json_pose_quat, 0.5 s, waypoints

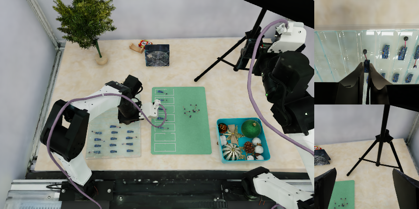R 315 -265 424, 99 -7 -11, -8 -100 -4, 86. L 276 159 40, 1 -21 -98, -100 -4 0, 9. Camera -155 16 959, 49 2 -87, 0 -100 -2
{"right": {"position": [0.315, -0.265, 0.424], "rotation": [0.009, 0.744, -0.043, 0.666], "gripper": 0.086}, "left": {"position": [0.276, 0.159, 0.040], "rotation": [0.072, 0.716, -0.691, 0.076], "gripper": 0.009}}

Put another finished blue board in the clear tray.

{"right": {"position": [0.315, -0.265, 0.425], "rotation": [0.009, 0.744, -0.044, 0.667]}, "left": {"position": [0.274, 0.160, 0.030], "rotation": [0.075, 0.716, -0.690, 0.067], "gripper": 0.003}}
